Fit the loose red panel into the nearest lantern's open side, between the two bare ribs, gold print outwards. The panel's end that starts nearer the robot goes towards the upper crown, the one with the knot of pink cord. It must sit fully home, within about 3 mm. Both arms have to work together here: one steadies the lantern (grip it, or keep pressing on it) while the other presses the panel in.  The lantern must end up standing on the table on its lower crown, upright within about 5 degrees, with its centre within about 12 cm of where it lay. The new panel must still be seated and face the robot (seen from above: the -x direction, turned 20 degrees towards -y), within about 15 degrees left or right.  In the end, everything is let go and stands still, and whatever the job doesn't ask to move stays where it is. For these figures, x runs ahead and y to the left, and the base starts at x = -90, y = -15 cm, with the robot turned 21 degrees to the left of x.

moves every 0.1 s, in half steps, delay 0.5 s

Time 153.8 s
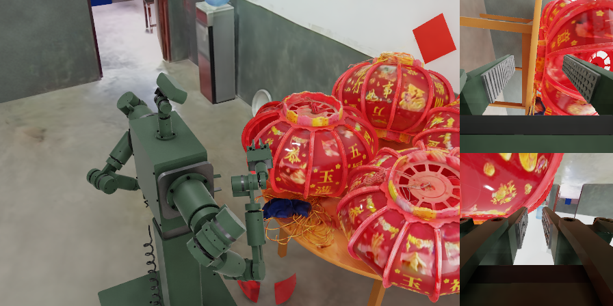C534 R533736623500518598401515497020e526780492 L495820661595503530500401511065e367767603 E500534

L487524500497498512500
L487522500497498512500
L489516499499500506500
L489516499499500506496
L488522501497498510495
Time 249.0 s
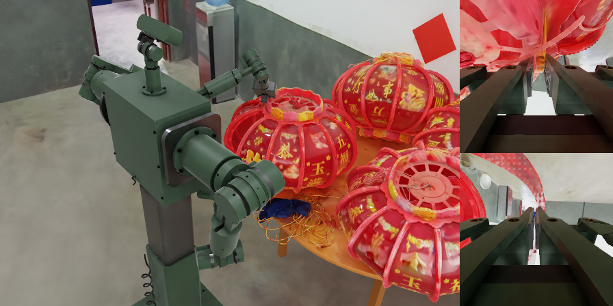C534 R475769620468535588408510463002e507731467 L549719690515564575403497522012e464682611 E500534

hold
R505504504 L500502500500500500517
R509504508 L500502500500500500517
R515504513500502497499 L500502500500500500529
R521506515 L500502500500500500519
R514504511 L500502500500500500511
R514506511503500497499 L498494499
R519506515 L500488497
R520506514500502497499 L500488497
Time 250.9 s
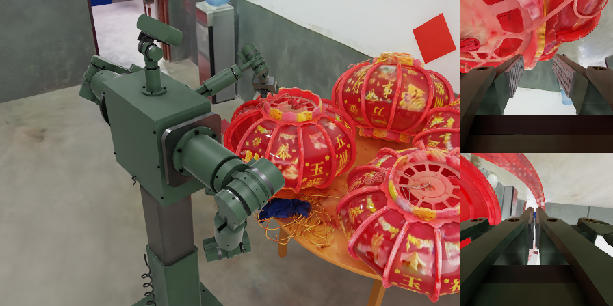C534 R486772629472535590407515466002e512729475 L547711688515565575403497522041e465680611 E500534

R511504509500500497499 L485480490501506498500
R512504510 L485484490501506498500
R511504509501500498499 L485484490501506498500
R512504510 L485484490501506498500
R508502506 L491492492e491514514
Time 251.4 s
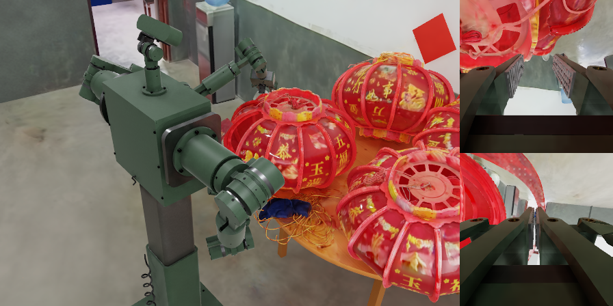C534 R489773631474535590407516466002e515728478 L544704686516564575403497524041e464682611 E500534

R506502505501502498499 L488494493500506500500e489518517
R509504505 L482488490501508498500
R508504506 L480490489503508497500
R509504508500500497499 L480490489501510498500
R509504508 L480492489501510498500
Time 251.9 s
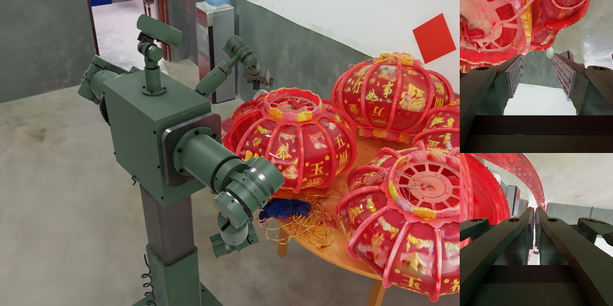C534 R492773633474534590407518467002e517727480 L540700683521563574404498529041e461689612 E500534

R508502506 L479492488501508498500
R506502505 L476496488501508498500
R505502504 L478494489503510497500
R505502504501502498499 L479496488501510498500
R505502504 L479496488501508498500
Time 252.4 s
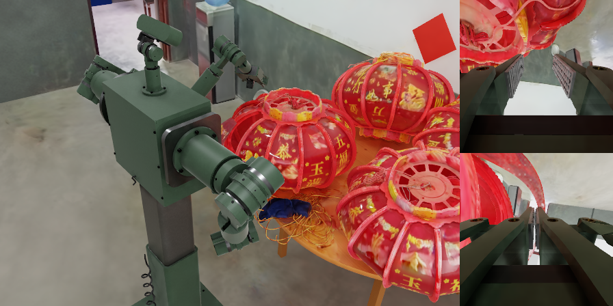C534 R494774635475535590407519467002e518726482 L535697680529562573407499537041e457696614 E500534

L485498493
L485502493500506500500
L479500488501508498500
L476500488501508498500
L476502488501510498500
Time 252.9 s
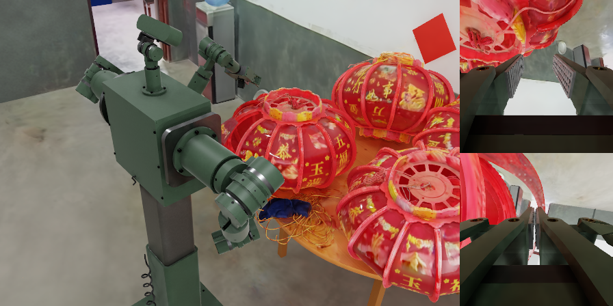C534 R496775636476534591407520468002e518726483 L530695677536560572411500545041e453701615 E500534

L476500488501508498500
L485502493
L485502493501506498500
L478504489501510498500
L475506490501508498500
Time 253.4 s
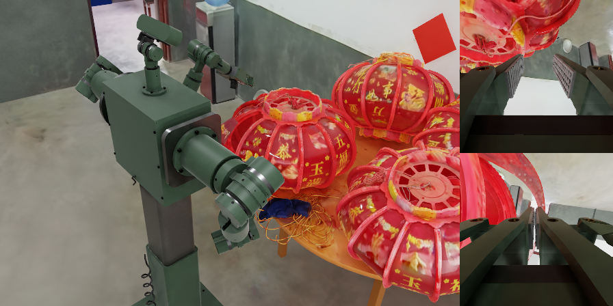C534 R496775636476534591407520468002e518725483 L524694674542559569414501551041e449706616 E500534

L476504488501508498500
L476506488501508498500
L485504493
L485506493501504498496
L479508491501508498500
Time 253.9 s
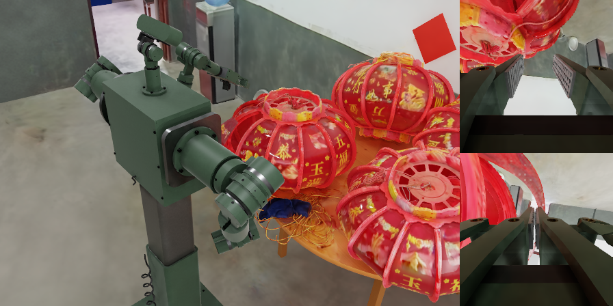C534 R496775636476534591407520468002e518725483 L518695671548557566418502558041e444711617 E500534

L476510488501508498500
L476508488501508498500e473518517
L478510489503508500500e474516520
L484506494
L485508493500506500500
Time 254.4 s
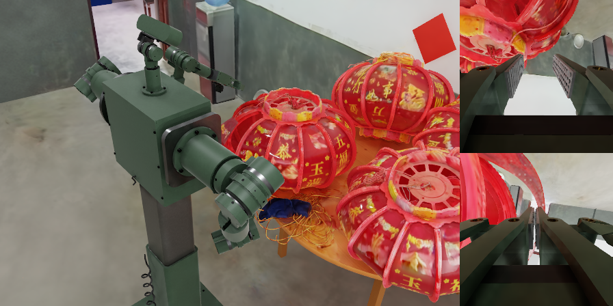C534 R496775636476534591407520468002e518725483 L513696669553556564422502562037e439716619 E500534

L480510489501510498500
L478512489501508498500
L478514489501508498500
L478512489501508498500e446490603
L484510494e455470631
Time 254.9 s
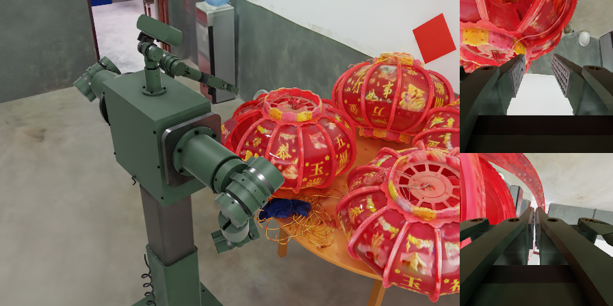C534 R496775636476534591407520468002e518725483 L508697666558554561426502568037e432720623 E500534

L483504502506506499500
L481512492503508500500
L476506501506506499500e433384639
L478510495504510498500e430368623
L480506499504508498500
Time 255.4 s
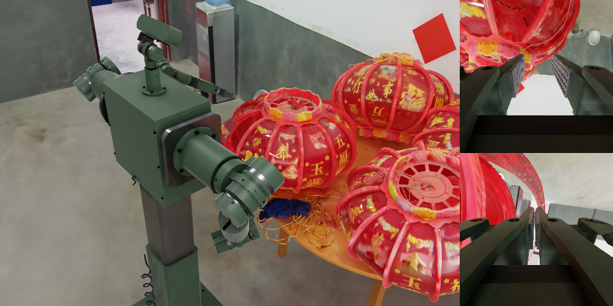C534 R496775636476534591407520468002e518725483 L503701662564553556432504573037e419714642 E500534

L486504501
L486508499503506500496e468430533
L484516492501510498500e453406539
L481512498504508498500
L483512496504508498500
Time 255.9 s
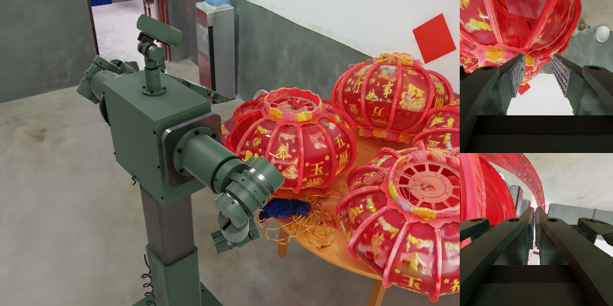C534 R496775636476534591407520468002e518725483 L498704659568551552438503578037e404691671 E500534

L482514493504508498500
L488508498
L491508498501506498500
L489518491501510498500
L485518496504508498500
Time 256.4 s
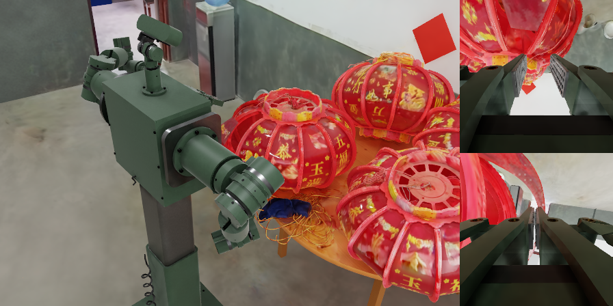C534 R496775636476534591407520468002e518725483 L493708656573549547445503583032e392668680 E500534

L485520493501508498500
L488518493501508498500
L491516495501508498500
L491520495500508500500
L493518499503506500500
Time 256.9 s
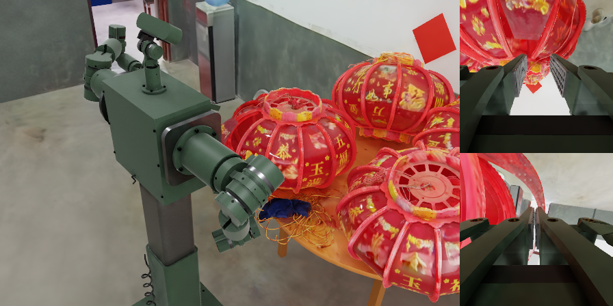C534 R495774636476534591407520468002e519724483 L490713654578547542452502587032e384659681 E500534

L494516498501506498500e462522492
L494514495501506498500e456526490
L491516498
L497512497500504500500
L500510497e471508491
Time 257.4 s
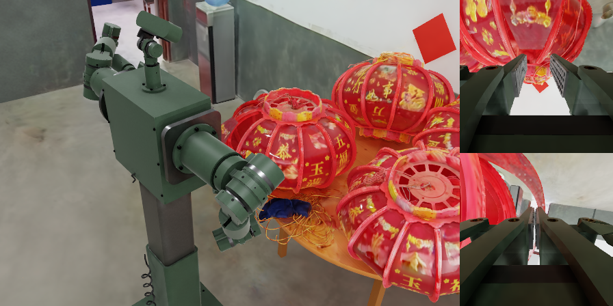C534 R496775636476534591407520468002e519723484 L488717653581545537458501591032e375659680 E500534

L499510502500502500500e474514491
L497512497500504500500
L497508500
L498508499500502500500
L501508498500504500500
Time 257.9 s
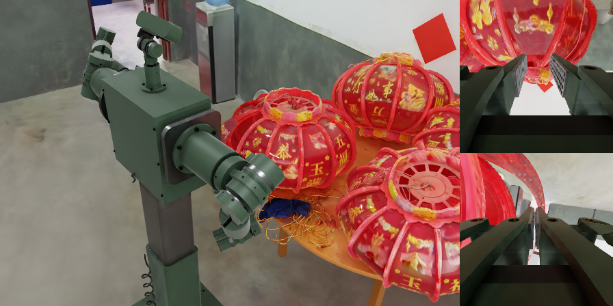C534 R496775636476534591407520468002e519722484 L488720652583544534462501592032e368662678 E500534

L499506502
L499504502500502500500
L500504500
L500504500501502498500
L500504500
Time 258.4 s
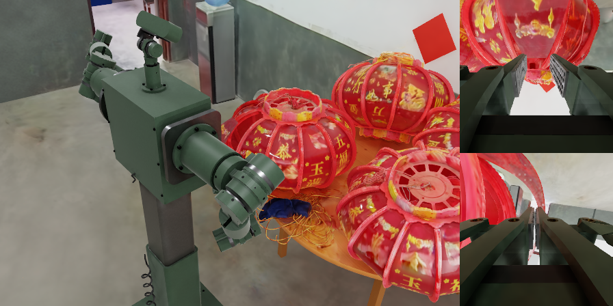C534 R496775636476534591407520468002e519722484 L488723651585544531465501594032e364663677 E500534

L499504502
L500504500
L500504497500502500500
L498504499
L499504502
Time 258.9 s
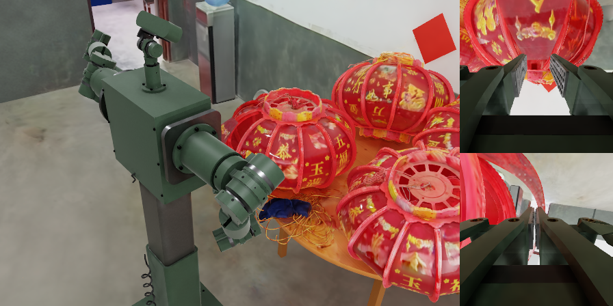C534 R496775636476534591407520468002e519722484 L488724651585543530467501594032e362663676 E500534

L500504500500502500500
L501504498
L500504500
L500502500500502500500
hold
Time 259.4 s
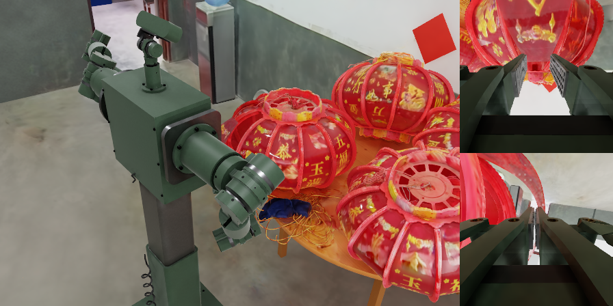C534 R496775636476534591407520468002e519722484 L488725651586543529468501595032e362663676 E500534

hold
hold
hold
hold
hold
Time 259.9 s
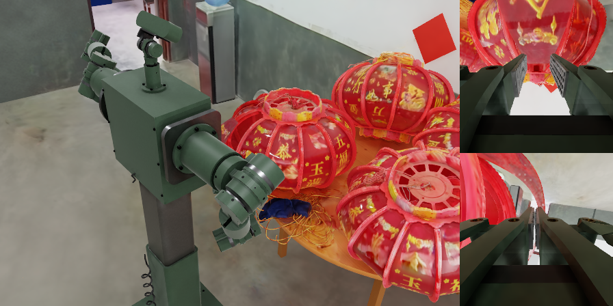C534 R496775636476534591407520468002e519722484 L488726651586543527469501595032e361663676 E500534

R506498499
R508498499
R507500501
R507500501
R506498499
R504498501
R504500501
R504500501
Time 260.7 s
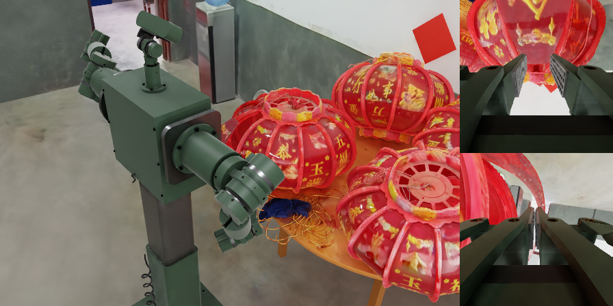C534 R497775636476534591407520468002e520722484 L488726651586543527469501595032e361662676 E500534

R504498501
R506498499
R504500498
R503500500
R504498501
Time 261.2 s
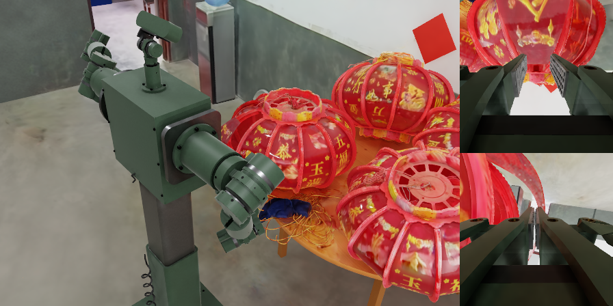C534 R498775636476534591407520468002e522722484 L488726651586543527469501595032e361662676 E500534

R504498501
R504498501
R506500499
R504500501
hold
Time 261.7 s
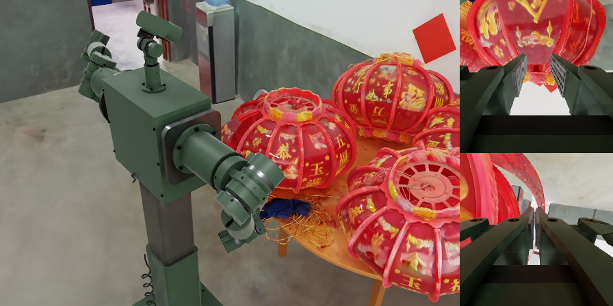C534 R499775636476534591407520468002e523722484 L488726651586543527469501595032e361662676 E500534

hold
hold
hold
R500500500
R500502500
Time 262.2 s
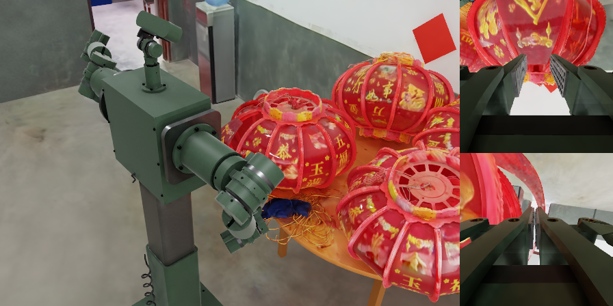C534 R500775636476534591407520468002e524722484 L488726651586543527469501595032e361662676 E500534

R500502500
R500504500
R500504500
R500502500
hold
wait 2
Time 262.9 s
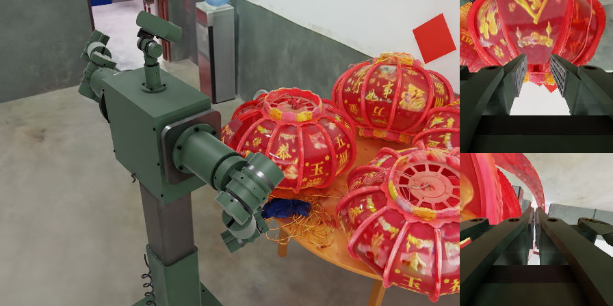C534 R500776636476534591407520468002e525721485 L488726651586543527469501595032e361662676 E500534

hold
R502500501
R503500503
R504498501
R504498501
R504500501
R504500501
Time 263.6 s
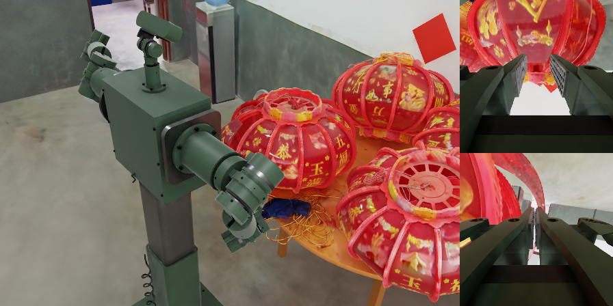C534 R500776636476534591407520468002e525721485 L488726651586543527469501595032e361662676 E500534

R506500502
R504500501
hold
hold
hold
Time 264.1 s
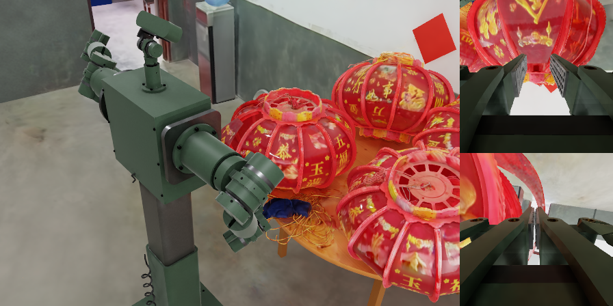C534 R501776637476534591407520468002e526721486 L488726651586543527469501595032e361662676 E500534

hold
R502500501
R504498501
R506498502
R506500502
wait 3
